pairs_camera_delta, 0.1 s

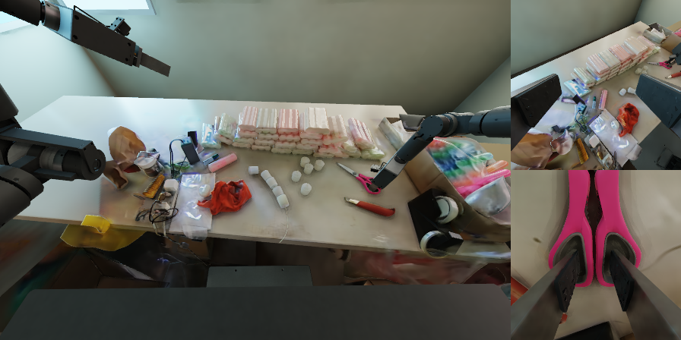R 502 62 695, 3 61 79, 75 -54 39, 31. L -257 -266 418, 50 -7 86, 77 49 -40, 86. Base. Head 0 52. Camera 613, -2 -61 -79

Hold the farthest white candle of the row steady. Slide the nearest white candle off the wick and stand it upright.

R: position x=+0 y=+0 z=+0 rotation rx=-0.1 ry=+0.0 rz=+0.0 grip=-2 | L: position x=+0 y=+0 z=+0 rotation rx=-0.1 ry=-0.1 rz=-0.1 | base forward=+0 left=+0 turn_left=+0.0
